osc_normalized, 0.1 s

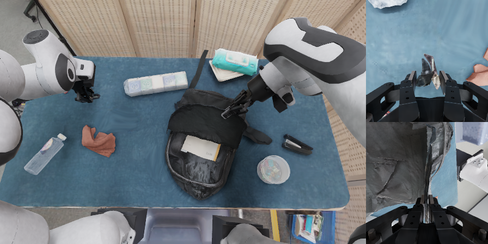R 415 -127 243, -34 60 -73, -80 21 55, 5. L 513 431 91, -1 -2 -100, -99 -16 1, 36. Camera 135 1 841, 36 2 -93, 9 -100 1

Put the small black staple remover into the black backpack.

[0.000, 0.000, 0.000, 0.000, 0.000, 0.000, 1.00, -0.048, -0.073, 0.006, 0.001, 0.000, -0.079, 0.99]
